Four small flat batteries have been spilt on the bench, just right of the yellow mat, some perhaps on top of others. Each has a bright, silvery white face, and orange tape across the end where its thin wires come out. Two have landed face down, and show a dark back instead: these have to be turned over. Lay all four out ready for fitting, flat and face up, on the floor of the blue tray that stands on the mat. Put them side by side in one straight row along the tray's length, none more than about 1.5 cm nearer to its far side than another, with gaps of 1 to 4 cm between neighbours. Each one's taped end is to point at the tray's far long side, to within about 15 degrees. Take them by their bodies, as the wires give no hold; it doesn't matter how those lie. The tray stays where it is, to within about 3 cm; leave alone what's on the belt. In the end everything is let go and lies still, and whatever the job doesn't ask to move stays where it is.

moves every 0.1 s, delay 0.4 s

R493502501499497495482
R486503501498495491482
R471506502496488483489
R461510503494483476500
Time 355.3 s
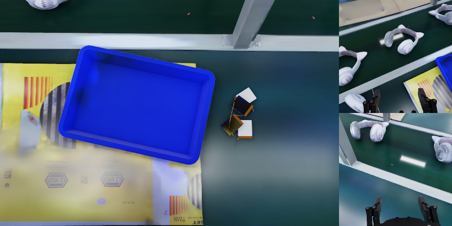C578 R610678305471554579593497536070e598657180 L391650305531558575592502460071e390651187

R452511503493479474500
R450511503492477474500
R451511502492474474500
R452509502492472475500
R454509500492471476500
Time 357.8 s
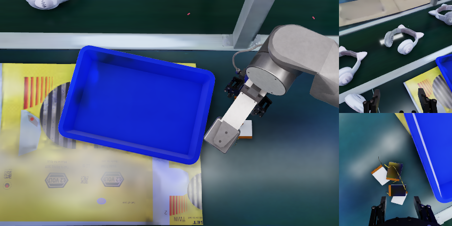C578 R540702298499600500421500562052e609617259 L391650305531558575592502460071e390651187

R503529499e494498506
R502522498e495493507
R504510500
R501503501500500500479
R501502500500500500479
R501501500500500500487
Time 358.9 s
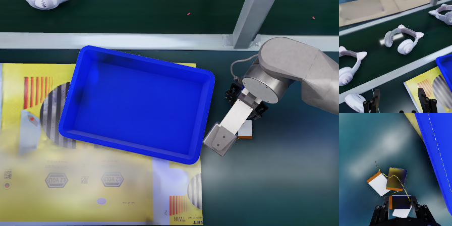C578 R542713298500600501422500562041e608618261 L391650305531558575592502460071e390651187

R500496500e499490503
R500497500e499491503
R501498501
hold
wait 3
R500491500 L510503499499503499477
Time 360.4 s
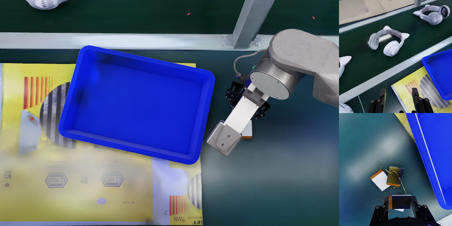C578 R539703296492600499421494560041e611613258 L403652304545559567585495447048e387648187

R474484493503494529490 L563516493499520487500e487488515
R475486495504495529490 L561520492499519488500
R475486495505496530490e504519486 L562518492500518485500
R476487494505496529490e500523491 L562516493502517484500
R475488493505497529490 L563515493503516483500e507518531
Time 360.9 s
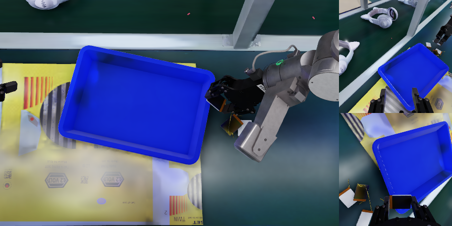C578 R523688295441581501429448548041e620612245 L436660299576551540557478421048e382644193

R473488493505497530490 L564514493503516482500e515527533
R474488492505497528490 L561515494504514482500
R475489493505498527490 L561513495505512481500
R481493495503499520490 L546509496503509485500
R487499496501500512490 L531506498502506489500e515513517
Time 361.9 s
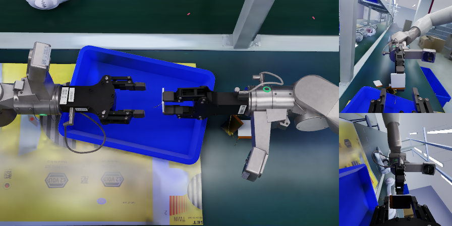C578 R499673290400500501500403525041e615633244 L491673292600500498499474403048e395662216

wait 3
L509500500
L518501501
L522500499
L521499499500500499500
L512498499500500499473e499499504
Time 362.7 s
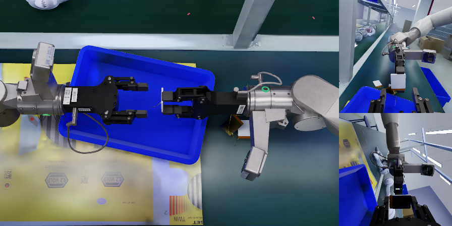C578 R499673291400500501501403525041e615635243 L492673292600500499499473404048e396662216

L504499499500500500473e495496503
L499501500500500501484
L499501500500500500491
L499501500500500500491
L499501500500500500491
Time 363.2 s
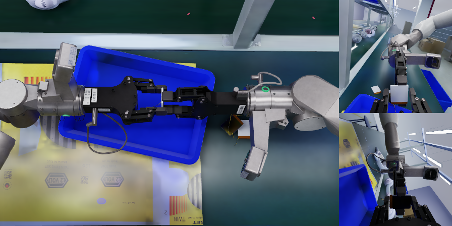C578 R499673291400500501501403525041e615635243 L500673292600499499499473404034e398664218

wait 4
R501500500500500500514
R501500500500500500513
R500500500500500500509
hold
hold
hold
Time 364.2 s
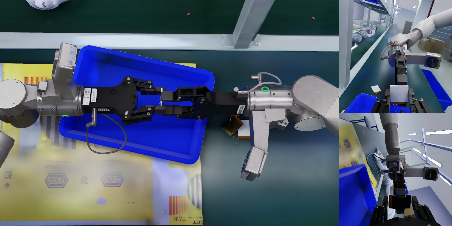C578 R499673291400500501501403525048e615635243 L500673292600499499499473404031e397663218

hold
R510500500 L492501500503500503490
R520500500500500499500 L483502501506500505490
R528508502507500488500 L479506504517501513490
R530513502514499477500 L480512505526503521490
R526511502518497473500 L482509507530506523490e477475513
R521510501519495472500 L484509507531509523490e479475515
R518510501519492472500 L485510506530512524490
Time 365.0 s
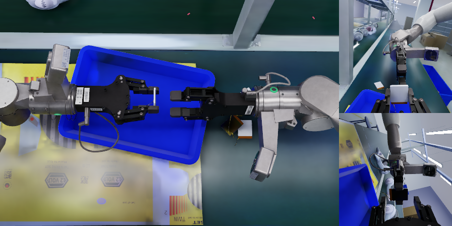C578 R504674290400504500496403524053e617632241 L495675292600506499500481402031e394661219

R517510501518491471500 L485509506529514524490
R516510501516489471500 L485508506527517524490
R516509500515486472500e496498511 L485509506525520524490
R516511501513485472500e491501519 L485509507524522524490
R514512499511484472500 L486508508522524523490e498481530
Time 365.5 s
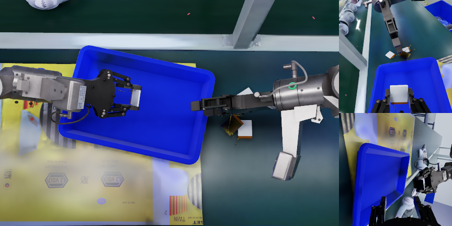C578 R517684290416554501446416493053e623621237 L486683295588548499482532407031e386650225

R514512499509482472500 L488507507519526523490e501480534
R514513499508481471500 L484510508518527525490
R514517500506481472500 L486510508515529523490
R513521499503482474500 L487511507512530523490
R509522500501488482500 L484516509509530524490e510456545
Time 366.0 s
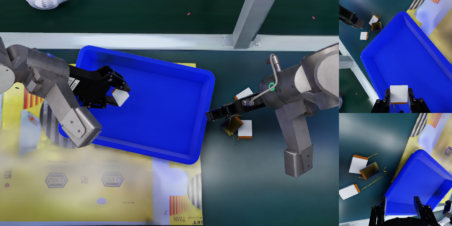C578 R528692290457590500417461460053e619619245 L477689298558582499432547444031e385643238

R504521500500493491500e482493518 L484520509506531525490e517457545
R503513500500498496500e491489510 L486532508504525520490
R502503500 L490540506502518515490
L496534499499509507490
L501522497499503501490e506496507
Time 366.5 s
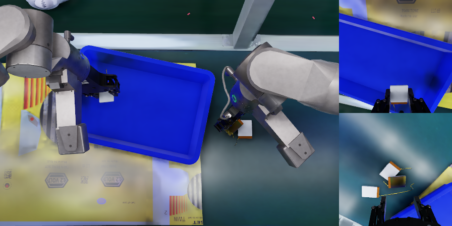C578 R534702290497600500423498436053e607616262 L468698301517599499401517500031e390631255

Re498492502 L500510498e501491505
Re498492502 L498502501
hold
hold
hold
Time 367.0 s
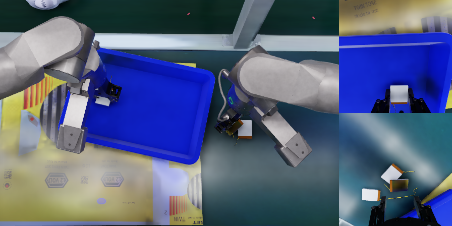C578 R535704290500600500424500435053e605614264 L465712303500600500403500523031e397628264

hold
hold
hold
hold
hold
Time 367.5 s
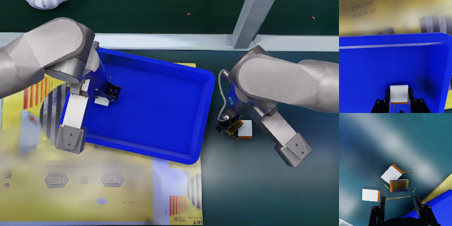C578 R535704290500600500424500435053e605612265 L465712303500600500403500523031e397626265

R500504500 L500500500500500500514
R501509500 L500500500500500500511
R501517499 L500494500500500500507e500484506
R501522500 L500487500e499477507
R500520499e495502504 L498474502
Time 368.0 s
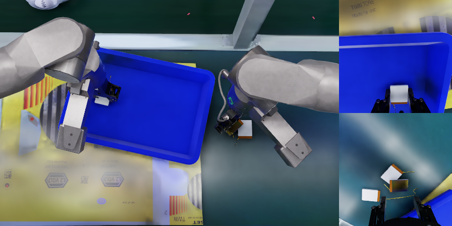C578 R535704290500600500424500435053e604612265 L465712303500600500403500523032e397626265

R500515499e495497505 L499467500
R502509501 L499472501
R502506501 L500479502e499476503
R501504500500501500478 L499489501e500481503
R501502500500501500478e499496502 L497496502
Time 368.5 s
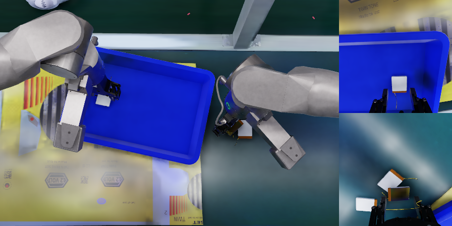C578 R535713289499600500424499435053e603615265 L465705303500600499403500522041e396619267

R501501500500500500487e499496502
R502501500500500500491
R501501500500500500491
R501501500500500499491
R501498500
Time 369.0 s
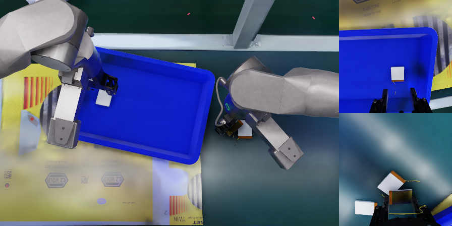C578 R535715290499600500424500436041e602614266 L465698304500600501402500522041e395612267

R501495500
R501496501 Le502490502
R500498501 Le502490502
hold
hold
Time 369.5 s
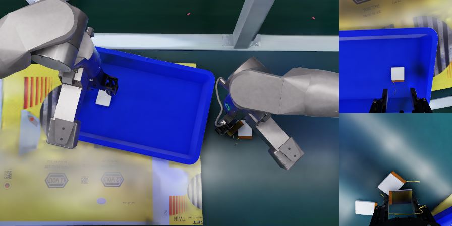C578 R535714290500600500424500435041e602614266 L465698304500600500403500522041e395612267

hold
hold
hold
hold
hold
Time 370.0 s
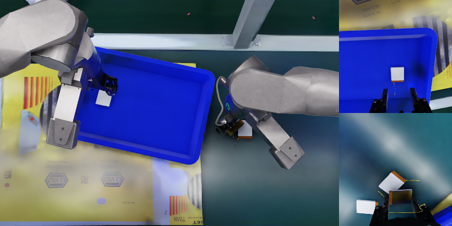C578 R535714290500600500424500435041e602613266 L465698304500600500403500522041e396610268

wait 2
R500491499 L501490499500499499507
R500482499 L501480499500498498507
R494469502500500508490 L506471499500492488500
R487459503500500516490 L512467497499486477500e469489470
R481461504501500524490 L513476495497483472500e466499462
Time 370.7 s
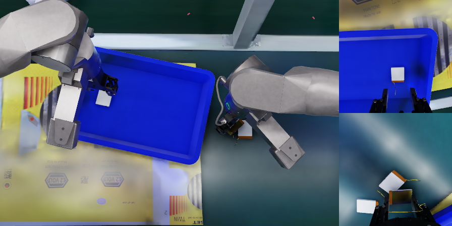C578 R535713290500600500424500435041e603613266 L465698303500600500403500522042e395609267

R477468504502499529490e532504464 L512486493495482471500
R478477500500500530490e527506464 L513493490492482470500
R478480501500500530490 L513495490490483470500
R478482500500500530490 L513497490487484470500
R479484501500500530490 L512498490486486470500
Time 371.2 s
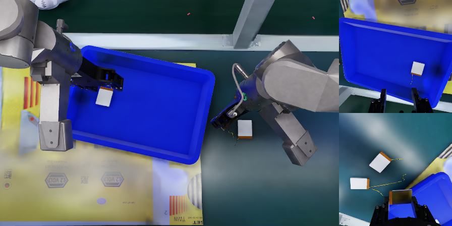C578 R528697290473596500428480434041e612610257 L472685301535594499406535502047e384607256

R479485501500500530490 L511498491484488471500
R480486501500501530490 L511499490482489471500e499524489
R480487500500501530490 L512500490482491471500e504529495
R480488499500500529490 L513500489481493470500
R479490499500499527490 L514500490481496471500
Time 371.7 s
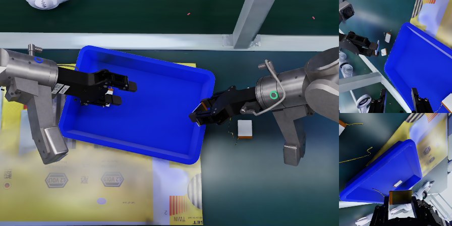C578 R514685290424566500452445431041e621615243 L482679296581559498444576468047e376615242

R479490499499500527490e486533508 L513501490481498473500
R485494499499500519490e488528504 L510503492486500480500
R491498499499500512490 L506504494491501487500
R496498502500501506490 L502503498496500494500
R499501501 L500503500
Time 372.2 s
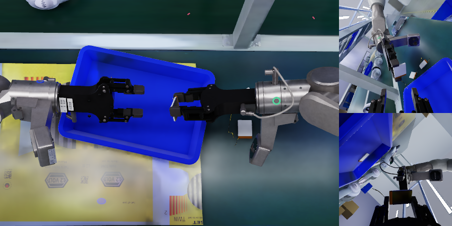C578 R502674291401516501488431429041e619623244 L490675291600506498494578437047e379628242

hold
hold
hold
hold
hold
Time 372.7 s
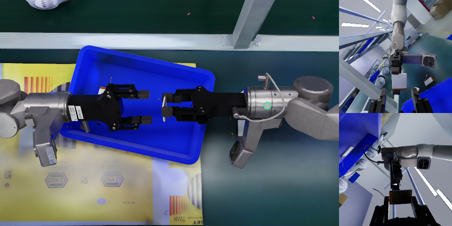C578 R499673290400500501499429429041e615631245 L492675289599489498506570429047e384636244

hold
L509499499499501500500
L518497499498501499500
L523496498
L522496497
L513497498500501500475
L504498498500501500475
L500500499500500500484
L500500500500500500492
L500500500500500500492
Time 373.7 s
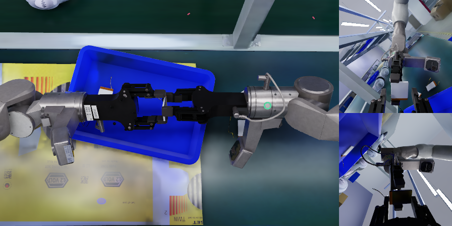C578 R499673290400500501499429429041e615631245 L500675289599489498506569428042e386637247

L500500500500500500492
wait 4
R500500500500500500514
R500500500500500500513
R500500500500500500509
hold
hold
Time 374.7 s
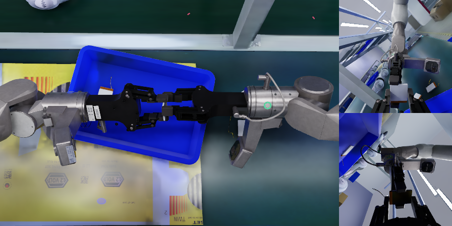C578 R499673291400500501499429429042e615631245 L501674288599489497506569428031e387638247

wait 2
R510500501 L492502500502500502490
R521501501500500499500 L485504501503500505490
R532509505498500486500 L482508505509499515490
R538515509497500474500 L485511507515500524490
R535512513498501469500 L486509508518502527490
R530513513498502467500 L488509507518504529490
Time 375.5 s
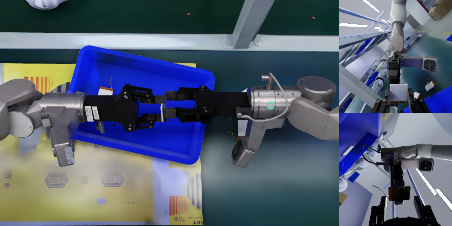C578 R501673290400500501499429429053e617629244 L499675288600491497504570429031e385636246

R527511512498502467500 L489509508518506529490
R527511512498502466500 L490508508517508528490e497488500
R526510512499502467500 L490508509516510528490e501493506
R525510512499502468500e489498521 L491507509516511528490
R524512512499502467500e484499528 L492507509514513528490
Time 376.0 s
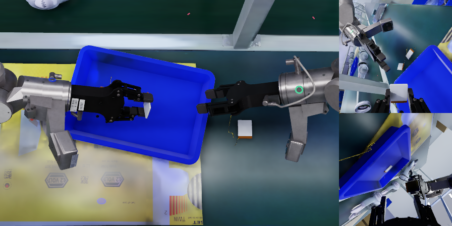C578 R519684294414550501461434436053e622618239 L491683292593537497466580451031e379624244

R523514511499502467500 L493507508513515528490
R524519511499502468500 L492510509511516529490
R527524511499503466500e465476544 L493512508509516529490
R518524508500502476500e470480535 L492517510507517529490e536498540
R509520507501500488500 L491522509505518529490e543496540
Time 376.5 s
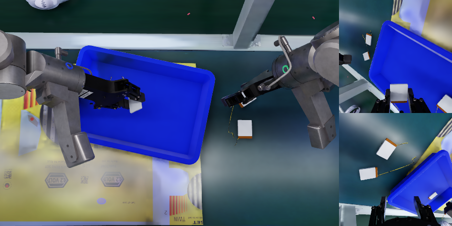C578 R536693300461592501424468443053e618614248 L484691296559581498420558483031e382619250

R505512502500500495500 L495532507503514522490
R501504500 L495540505502510516490
Re496489504 L496533500500505509490
Re496486504 L499523497499501503490e511496507
R501499502 L500511500e505491505
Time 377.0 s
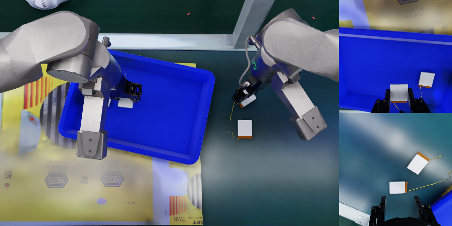C578 R545703304499600500415499447053e606608263 L479700300511599500402511515031e398617268

L497502502
L500499502
hold
hold
hold
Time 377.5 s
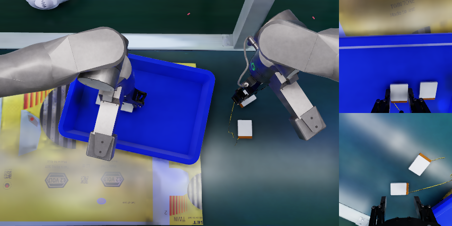C578 R545704304500600500415500447053e605606265 L478712300500600500402500522031e406617274

hold
hold
hold
R500504500 L500500500500500500514
R500508500 L499500500500500500511
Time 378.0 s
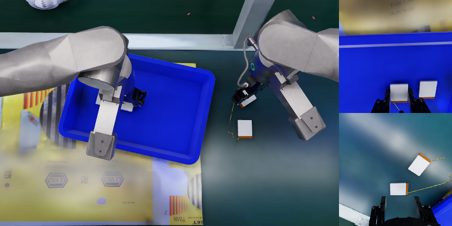C578 R545704303500600500415500447053e605606265 L478712300500600500402500522031e407617274

R500517499 L499494500500500500507
R499523499 L500487500e500480503
R499520498e493501506 L499475500e499471503
R499515499e493496506 L499467502
R502509501 L499472502
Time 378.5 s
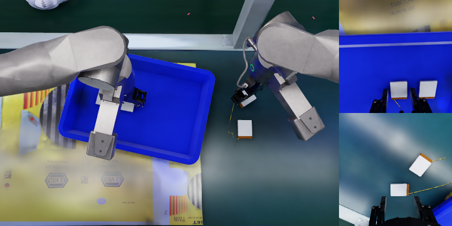C578 R545706304500600500415500447053e604606265 L478712300500600500402500522040e407616274

R502506500 L499480502
R501504499500500500478 L499489501e500484500
R500502499500500500478 L500496501e502487501
R501501500500500500487e498496502
R501501500500500500491
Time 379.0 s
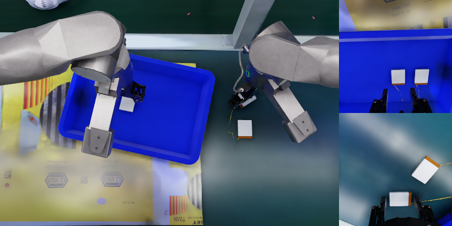C578 R545714304500600500415500447053e602608267 L478700300500600500402500521040e406607275

R501501500500500500491
R501501499500500500491
R501498499
R501495499
R500496499
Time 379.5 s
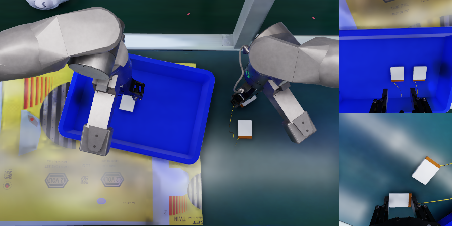C578 R545715304499600500416500447041e602607267 L478698301500600501402499521040e406603275

R499498500 Le502492501
Re497495502 Le502492501
hold
hold
hold
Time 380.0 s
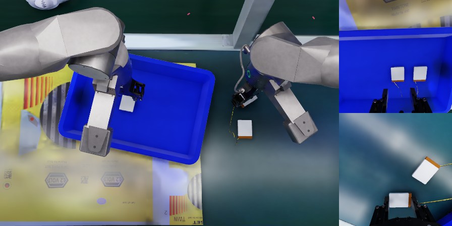C578 R545714304500600500415500447041e602607267 L478698301500600500402500522040e406603275

R499488500 L497489500
R500477500 L494478500500500499500
R494463501501511499490 L473468504501500496500
R487453499501523500490 L453463505501500493500e454479462
R479465498501533500490 L440466507501499492500e447487451
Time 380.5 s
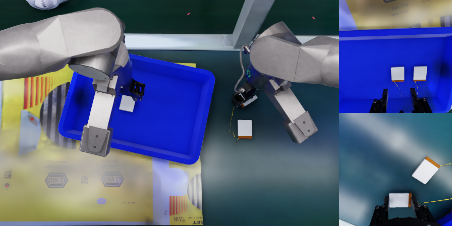C578 R545713303499600500415500447041e601605267 L478698300500600500402500522040e405601274

R476481498501541499490 L435470506501499492500
R475493494500542499490 L435474505500498491500
R474498493500542500490 L437475506500498491500
R473500492500542500490 L452481507501497493500
R472501491500543500490 L467486506501497495500
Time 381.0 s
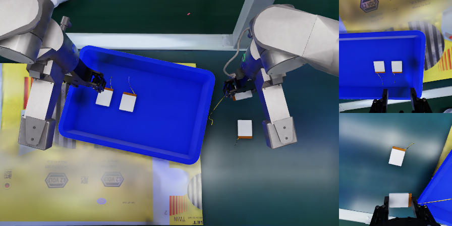C578 R538697302499600500401499486041e600595267 L458683302509600500403509524040e389595260

R471500491500543501490 L485493502
R471501491499542501490 L495497502
R471501492499542501490
R471501493500543501490
R470507492500543501490
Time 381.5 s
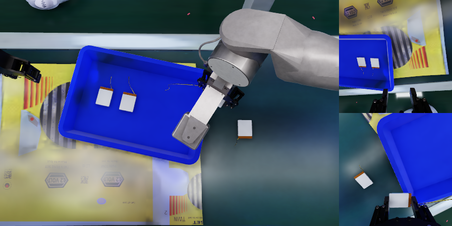C578 R524695299499600501423499564041e594596272 L434674303520598500404520522040e375598241

R471514492499543501490
R481512491497524501490
R491525501501523498490e475487509
R494542504502525497490e477514506 Le501494501
R498542501501517497490e482517505 Le501493501
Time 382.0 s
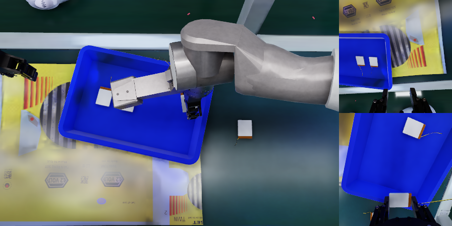C578 R510697296498600501491499600041e586609277 L434673304520598500404520522040e375598240

R501534497499508497490e486510503
R503516499
R502504502
R502501502
R502501502
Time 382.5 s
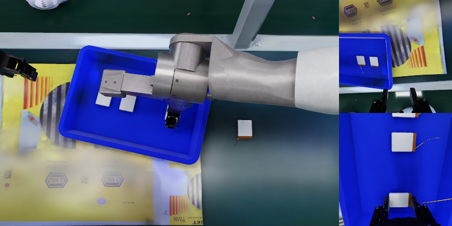C578 R504710294497600501522500598041e578611279 L434673304521598500404521521040e375597240

R502501502
R502500502
hold
hold
hold
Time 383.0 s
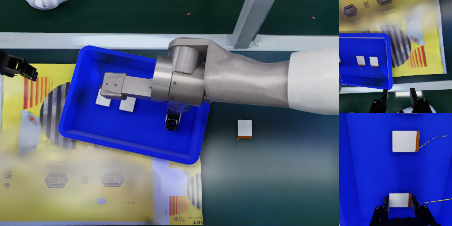C578 R504712294498600500522500598041e576611280 L434673304521598500404520521040e375596240

hold
R500500500500500500514
R500500500500500500510
R500500500500500500506
hold
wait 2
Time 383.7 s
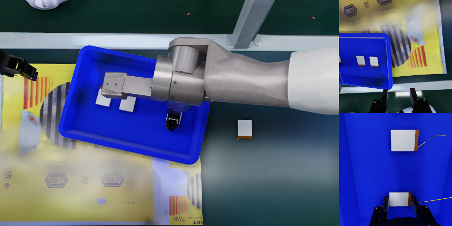C578 R504712294499600501522500598047e576611280 L434673304521598500404520521041e375596240

R500489500
R500477500
R516464497501497501500
R534456494501494501500e532450488
R555470491500493499500e542448479
R567486492502491498500
R570503486500492499500
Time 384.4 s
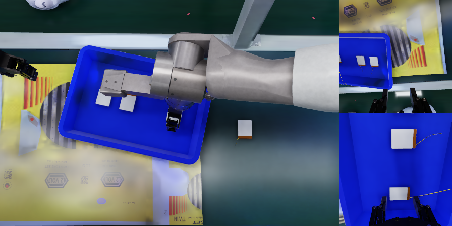C578 R506706294499600500521500598050e579607279 L434673304521598500404520521041e375596240

R566510485499492499500
R544517489499496499500
R522520493499499500500
R507513495e508514497
R503505497e506511498
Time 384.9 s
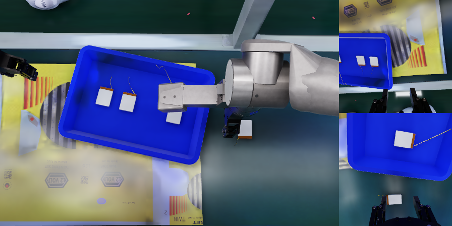C578 R534698289499600501506499600050e598590268 L434673304521598500404520521041e375596240

R498501498
hold
hold
hold
hold
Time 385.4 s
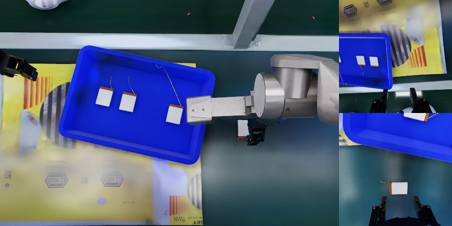C578 R544704286500600500503500600050e605591263 L434673304521598500404520521041e375596240

hold
R500507500
R500514500
R499522499
R500527498e499525505
R501521497e501523502
R500512496
R499505499500500500481
